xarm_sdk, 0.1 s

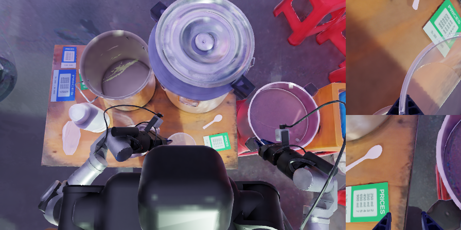R 200 -360 162, 55 30 -78, 14 -95 -28, 31. L 205 4 95, 13 -70 -71, -50 -66 56, 3. Camera 126 -6 1151, 18 0 -98, 0 -100 0
right.set_servo_cartesian([199.6, -360.0, 161.6, -160.4, -34.6, -3.3])
right.set_gripper_position(251)
left.set_servo_cartesian([204.8, 3.8, 94.7, 141.6, -25.7, -18.4])
left.set_gripper_position(25)

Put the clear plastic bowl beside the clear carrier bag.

right.set_servo_cartesian([199.4, -360.1, 161.6, -160.4, -34.6, -3.3])
right.set_gripper_position(263)
left.set_servo_cartesian([185.8, 48.7, 110.0, 136.0, -23.1, -11.6])
left.set_gripper_position(0)
